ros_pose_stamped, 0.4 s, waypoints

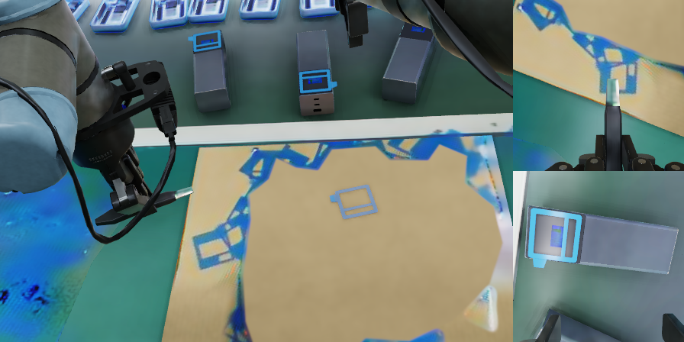R 746 -16 96, 9 -3 -100, 97 22 9, 85. L 386 238 126, 3 -9 -100, -93 -38 0, 17. Camera -12 -16 673, 62 16 -77, 9 -99 -14
right_pose: {position: {x: 0.7464, y: -0.0156, z: 0.0956}, orientation: {x: 0.623, y: 0.781, z: 0.018, w: 0.046}}
right_gripper: {position: 0.0847}
left_pose: {position: {x: 0.3861, y: 0.2381, z: 0.1260}, orientation: {x: 0.829, y: -0.557, z: 0.038, w: 0.026}}
left_gripper: {position: 0.0173}

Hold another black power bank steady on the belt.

right_pose: {position: {x: 0.7463, y: 0.0325, z: 0.0937}, orientation: {x: 0.176, y: 0.984, z: -0.002, w: 0.013}}
right_gripper: {position: 0.0853}
left_pose: {position: {x: 0.3860, y: 0.2381, z: 0.1258}, orientation: {x: 0.829, y: -0.558, z: 0.038, w: 0.026}}
left_gripper: {position: 0.0000}
